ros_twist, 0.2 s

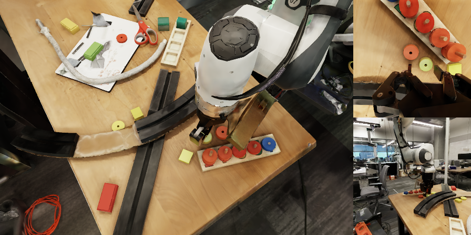R 547 92 25, -1 0 -100, 99 15 -1, 54. Camera 781 219 606, -31 -33 -89, -71 70 -1

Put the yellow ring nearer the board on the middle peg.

twist: {linear: {x: 0.000, y: 0.001, z: -0.012}, angular: {x: 0.00, y: 0.00, z: 0.00}}
gripper: {position: 0.054}
